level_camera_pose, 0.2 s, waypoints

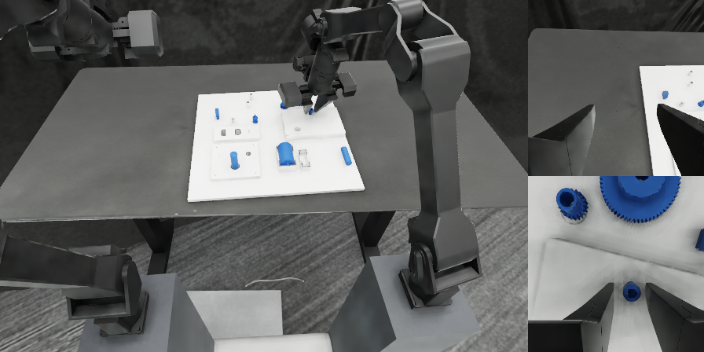R 118 495 652, -10 97 20, 95 4 31, 24. L -256 257 509, -5 66 75, 100 -1 7, 49. Camera 533, -1 76 65, 100 1 0
R529624413490597520595504531024 L436564377495566575600499507049

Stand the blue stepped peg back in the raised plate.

L436564377495566575600499507050
